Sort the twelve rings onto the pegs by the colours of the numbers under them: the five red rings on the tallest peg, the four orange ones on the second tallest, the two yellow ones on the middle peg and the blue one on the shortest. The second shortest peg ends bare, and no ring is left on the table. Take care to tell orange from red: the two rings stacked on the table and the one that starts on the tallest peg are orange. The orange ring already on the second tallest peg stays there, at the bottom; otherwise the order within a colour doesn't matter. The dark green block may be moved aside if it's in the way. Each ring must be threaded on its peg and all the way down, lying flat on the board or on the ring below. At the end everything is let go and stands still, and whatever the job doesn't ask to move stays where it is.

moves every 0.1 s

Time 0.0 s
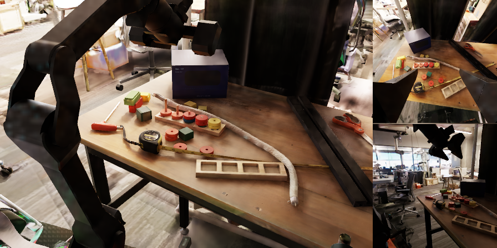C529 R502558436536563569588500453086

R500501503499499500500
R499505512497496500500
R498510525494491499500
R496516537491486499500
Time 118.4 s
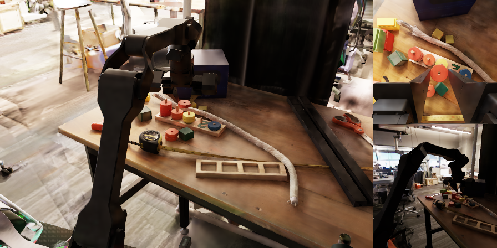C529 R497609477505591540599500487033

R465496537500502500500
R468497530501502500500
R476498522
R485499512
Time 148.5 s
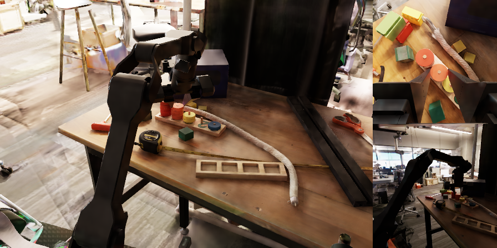C529 R493616483485588545596501530033

hold
hold
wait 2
R500500500500500500514
R499500500500500500512
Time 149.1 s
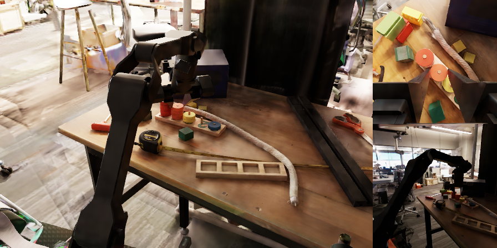C529 R493616483485588545596501530042

R499500500500500500507
hold
hold
hold
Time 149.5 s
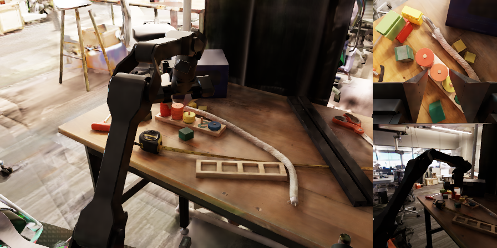C529 R493617483485588545596501530042

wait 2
R501486499
R500473499
R500466497501501500500
R498468494502502500500
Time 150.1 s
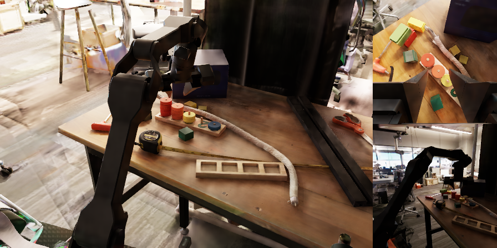C529 R493606483486588546596500529042

R498470491502504501500
R498468489503506501500
R498470486504507501500
R498472484504507501500
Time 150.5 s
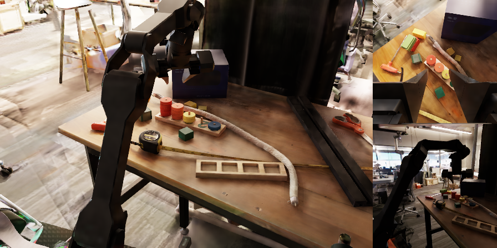C529 R492594478489585551598500521042

R497474482504508501500
R497474481505509501500
R497475480505510501500
R497476479505510501500
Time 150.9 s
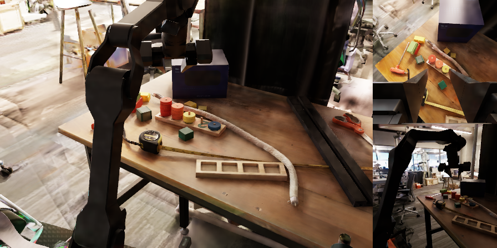C529 R491583470495582557600500508042

R499486487503507501500
R500496496
hold
hold
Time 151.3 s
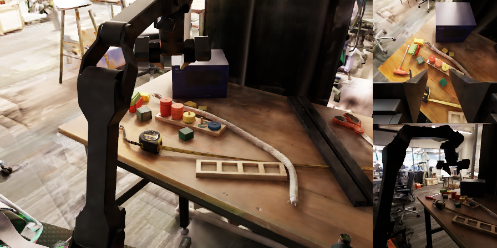C529 R491580468497581559600501504042

hold
hold
hold
hold
